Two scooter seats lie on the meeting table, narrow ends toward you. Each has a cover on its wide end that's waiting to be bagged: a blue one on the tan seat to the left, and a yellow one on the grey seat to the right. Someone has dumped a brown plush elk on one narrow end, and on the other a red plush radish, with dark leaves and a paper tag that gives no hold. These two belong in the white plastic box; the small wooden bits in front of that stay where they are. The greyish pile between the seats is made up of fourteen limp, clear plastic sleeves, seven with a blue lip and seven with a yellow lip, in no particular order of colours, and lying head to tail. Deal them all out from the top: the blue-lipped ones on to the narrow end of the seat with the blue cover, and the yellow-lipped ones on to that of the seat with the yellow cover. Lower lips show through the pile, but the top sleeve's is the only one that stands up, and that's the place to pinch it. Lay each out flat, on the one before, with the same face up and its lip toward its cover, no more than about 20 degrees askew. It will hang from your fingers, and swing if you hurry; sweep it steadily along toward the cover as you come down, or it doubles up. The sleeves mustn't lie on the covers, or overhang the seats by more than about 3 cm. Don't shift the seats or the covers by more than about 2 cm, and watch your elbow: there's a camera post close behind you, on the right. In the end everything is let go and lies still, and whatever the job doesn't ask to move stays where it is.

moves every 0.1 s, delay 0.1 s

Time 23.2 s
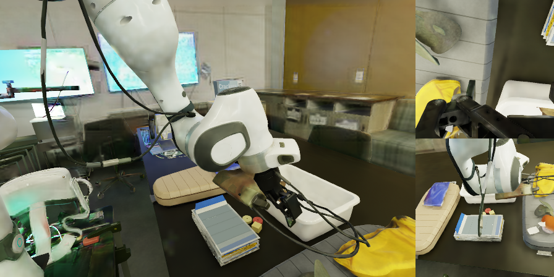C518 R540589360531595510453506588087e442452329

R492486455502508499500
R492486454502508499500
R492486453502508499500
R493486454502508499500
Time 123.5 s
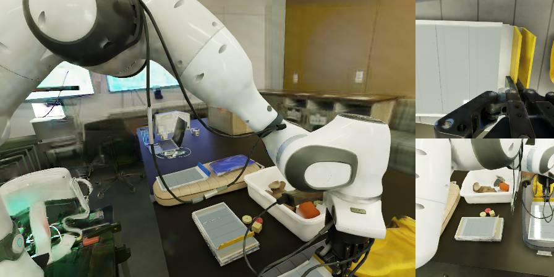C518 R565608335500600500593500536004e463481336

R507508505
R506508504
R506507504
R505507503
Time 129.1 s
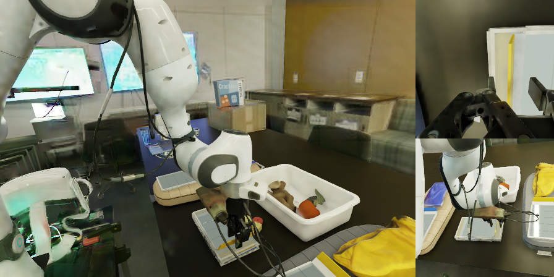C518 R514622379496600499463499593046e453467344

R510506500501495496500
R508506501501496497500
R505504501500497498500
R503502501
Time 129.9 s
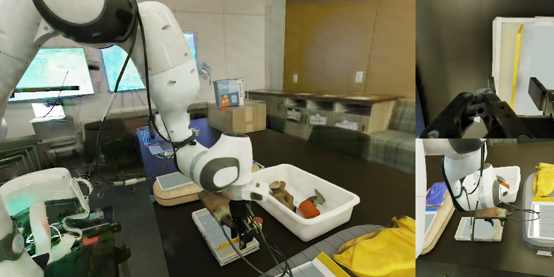C518 R516624380500600500459500591046e454469345

hold
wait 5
R499500500500501500460
R499500500500501500460
R499501500500501500460
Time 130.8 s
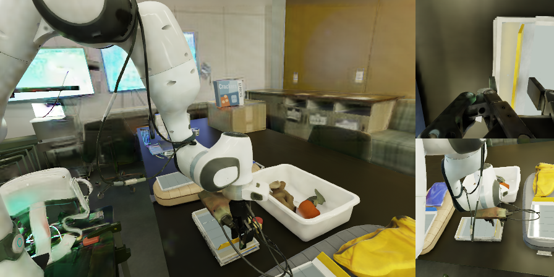C518 R517624379500600500459500591038e454469345

R499501500500501500467
R499501500500501500477
R499500500500501500487
R499493500
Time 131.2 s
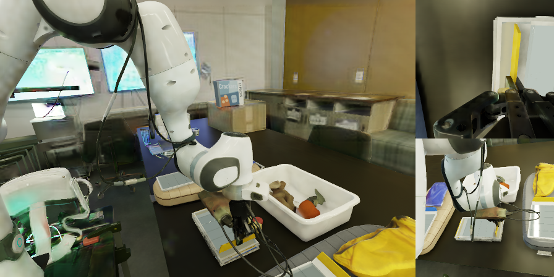C518 R517624379500600500459500591004e454469345

R499487500
R499470500
R498454499
R495436499
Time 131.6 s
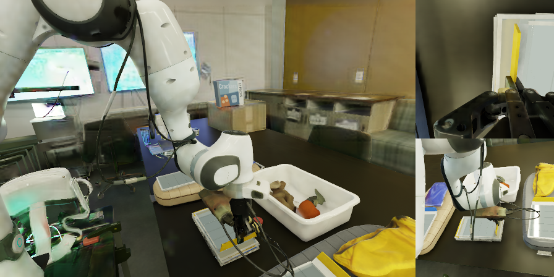C518 R518622380501600500459501591004e453467345

R492424498
R489417497
R487416495
R486420494501500503496
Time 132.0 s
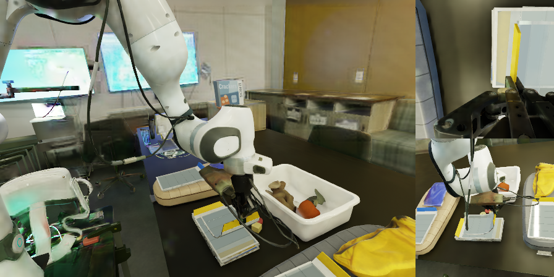C518 R520603381502600499460502592004e444457342

R485426494501499503496
R485448495501499503496
R485469496501499503496
R486486497501499503496
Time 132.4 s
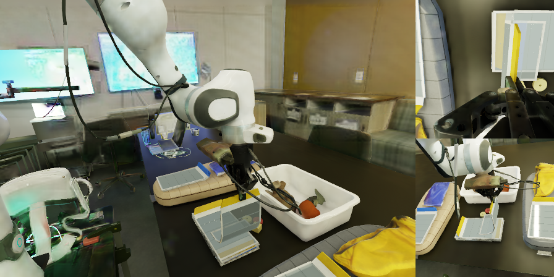C518 R520584380502600499460502592004e434448339

R487495499501499503496
R489497499501499503496
R491496500501500503496
R493495500
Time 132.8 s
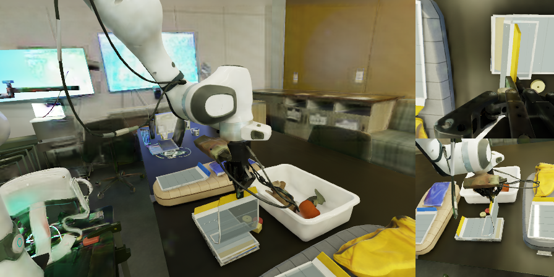C518 R518583379501600499460501591004e432446338

R495494499
R497495499
R498497499
hold
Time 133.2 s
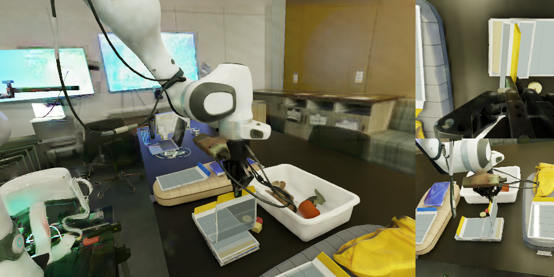C518 R516581379500600500460500592004e431446338

hold
hold
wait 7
R500492497501494501496
R500484493501489501496
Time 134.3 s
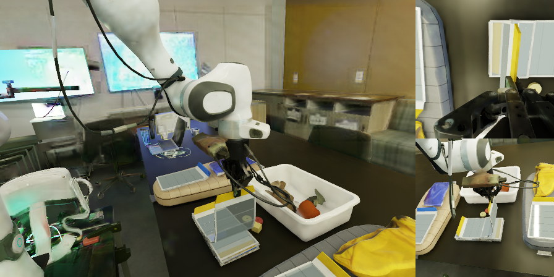C518 R516581379499600500459500591004e430445338

R498471486501482502496
R497460482501478503496
R496453480501475503496
R496450480502474503496
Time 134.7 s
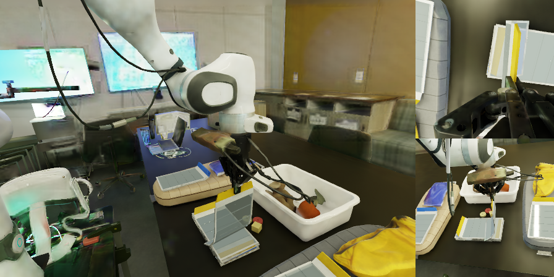C518 R515575375496600501444498583004e427443336

R496451478502473503496
R496453476502473503496
R497458472502473503496
R496461470502473503496
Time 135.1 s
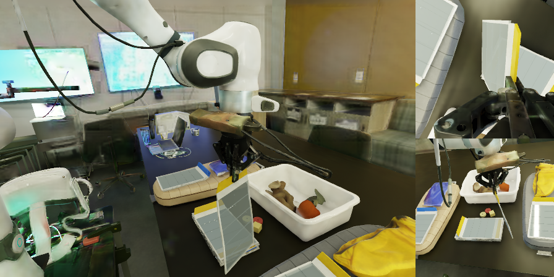C518 R513562368492600501424494564004e419439333

R496467466502473503496
R495471463502473503496
R496477460502473503496
R496481457502473503496
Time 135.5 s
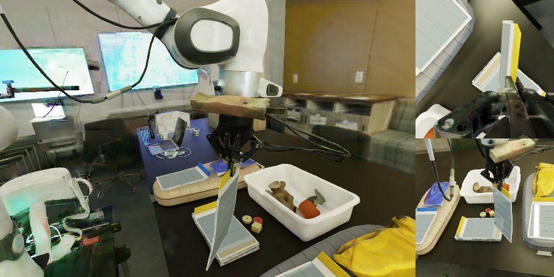C518 R511553357488599500409489540004e413436331

R496486455502473503496
R495489454502473503496
R494491453502473503496
R493492452501473502496
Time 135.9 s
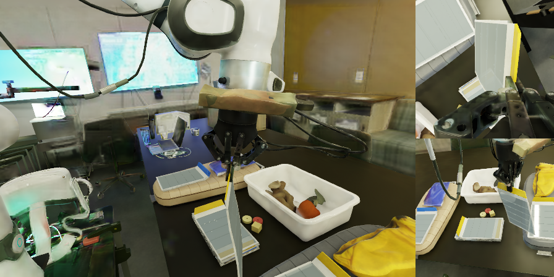C518 R508550344484599499402484513004e410436329

R494494450500473502496
R495496448499473502496
R501501449499472502496
R506506450499472502496
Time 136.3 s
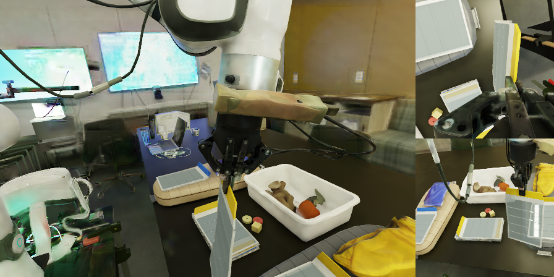C518 R506549331481598498403481486004e409435327

R516516459499480500496
R525525467498488499496
R536532480498493497496
R544536489499496496496
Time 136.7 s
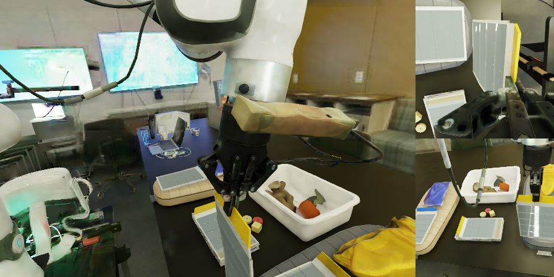C518 R507552321480598495407480468004e412436326

R549537497499497495496
R551537501499498495496
R551536504499498495496
R552535507498498495496
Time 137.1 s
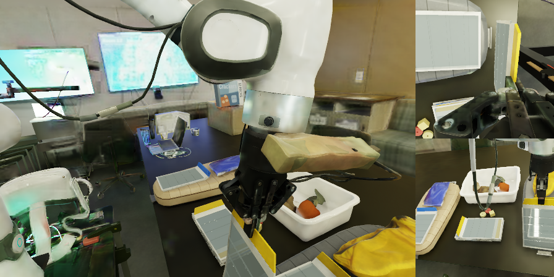C518 R516563321482598497407482467004e422440324

R552535509498499494496
R552536510498499494496
R551537510498500494496
R551537510498501494496
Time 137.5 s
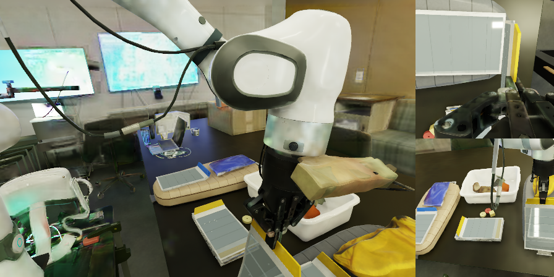C518 R526572324486599498408486464004e432445323

R551537510498501494496
R551538510498501494496
R551538511498501494496
R551539511498501494496
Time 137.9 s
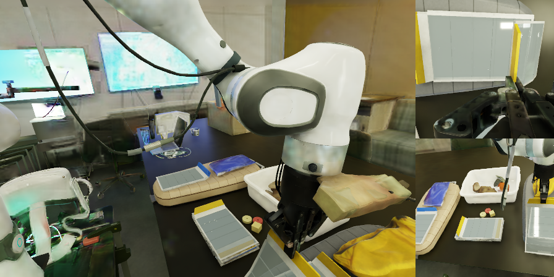C518 R536581327489599499407489464004e442452322

R552540512498502494496
R552540512498501494496
R552541512498501494496
R553541512498501494496
